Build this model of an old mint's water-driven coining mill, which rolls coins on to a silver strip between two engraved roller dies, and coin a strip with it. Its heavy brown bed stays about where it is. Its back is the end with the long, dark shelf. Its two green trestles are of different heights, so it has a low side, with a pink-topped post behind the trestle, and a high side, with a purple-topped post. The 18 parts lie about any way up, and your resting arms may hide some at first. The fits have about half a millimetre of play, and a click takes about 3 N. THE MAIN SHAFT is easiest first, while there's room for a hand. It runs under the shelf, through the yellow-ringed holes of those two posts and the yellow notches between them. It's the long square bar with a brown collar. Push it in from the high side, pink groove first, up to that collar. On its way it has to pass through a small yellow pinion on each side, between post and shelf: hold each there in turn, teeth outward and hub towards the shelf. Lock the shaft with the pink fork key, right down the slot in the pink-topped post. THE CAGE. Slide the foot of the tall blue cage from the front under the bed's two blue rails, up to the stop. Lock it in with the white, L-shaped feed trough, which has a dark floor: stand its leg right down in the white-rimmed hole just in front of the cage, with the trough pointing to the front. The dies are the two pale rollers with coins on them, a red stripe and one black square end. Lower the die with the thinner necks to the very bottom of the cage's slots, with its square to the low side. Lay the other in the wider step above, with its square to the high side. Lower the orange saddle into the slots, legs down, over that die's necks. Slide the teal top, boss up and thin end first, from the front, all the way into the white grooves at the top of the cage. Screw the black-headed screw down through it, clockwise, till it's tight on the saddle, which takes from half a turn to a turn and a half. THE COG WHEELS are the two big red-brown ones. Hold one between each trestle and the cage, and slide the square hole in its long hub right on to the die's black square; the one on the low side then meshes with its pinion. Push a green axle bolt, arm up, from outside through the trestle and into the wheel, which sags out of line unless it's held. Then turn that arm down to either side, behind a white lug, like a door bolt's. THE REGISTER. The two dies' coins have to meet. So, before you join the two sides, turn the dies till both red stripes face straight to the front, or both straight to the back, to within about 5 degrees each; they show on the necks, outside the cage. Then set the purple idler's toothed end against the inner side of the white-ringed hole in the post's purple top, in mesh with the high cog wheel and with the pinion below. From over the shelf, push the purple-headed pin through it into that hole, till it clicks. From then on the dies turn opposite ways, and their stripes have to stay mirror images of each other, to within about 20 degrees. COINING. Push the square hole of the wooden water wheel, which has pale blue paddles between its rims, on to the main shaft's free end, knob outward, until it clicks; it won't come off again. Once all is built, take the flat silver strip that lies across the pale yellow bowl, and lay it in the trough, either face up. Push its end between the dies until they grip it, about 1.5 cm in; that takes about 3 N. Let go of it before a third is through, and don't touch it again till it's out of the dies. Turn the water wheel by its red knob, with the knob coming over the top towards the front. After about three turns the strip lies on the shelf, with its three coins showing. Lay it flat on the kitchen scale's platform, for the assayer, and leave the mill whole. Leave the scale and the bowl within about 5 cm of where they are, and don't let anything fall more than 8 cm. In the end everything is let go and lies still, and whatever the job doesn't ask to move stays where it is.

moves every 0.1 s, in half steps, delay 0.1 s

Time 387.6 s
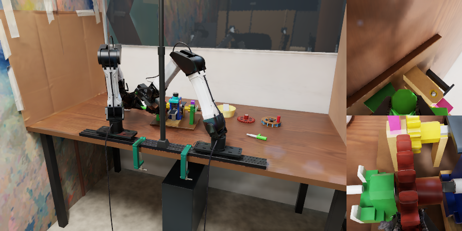C521 R487619591523557579595504470011 L459620608566563541520433572017

R522494503501504496490
R522494503502504495490
R520496503502506493490
R520496503504506492490
R520496503504506492490
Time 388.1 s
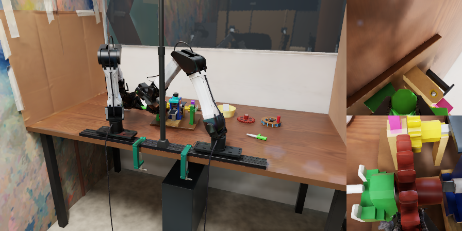C521 R487619591521559578596505471011 L459620608566563541520433572017

R520496503504506492490
R520496503504506492490
R520496503504506492490
R520496503504506492490
R520496503504506492490
R512496504504506492490
R503496503504506492490
R500496506504506492490
R496496508504506492490
R501500508510508492490
R503502509514508493490
R506500511507508495490
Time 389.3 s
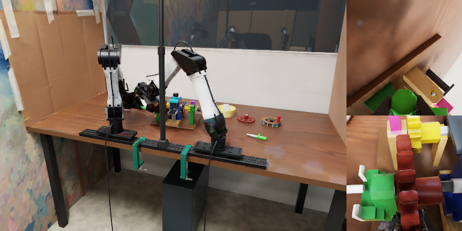C521 R487618591522559577596503471011 L459620608566563541520433572017

R510500511497508497490
R493506505497502503490
R487504505505500502490
R487502505507500502490
R489502506507500502490
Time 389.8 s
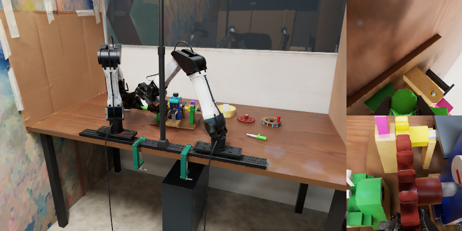C521 R490618591526559577595499468011 L459620608566563541520433572017

R489502504
R491502503
R491504503
R491502503
R490502502
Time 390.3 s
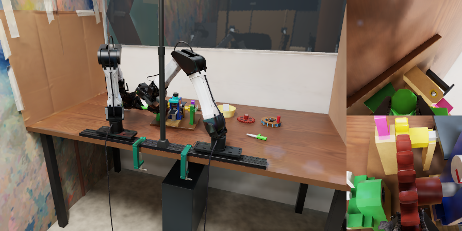C521 R490618591526558577595500468011 L459620608566563541520433572017

R490502502
R490504502
R490502502
R490502502
R492502501
R492502501
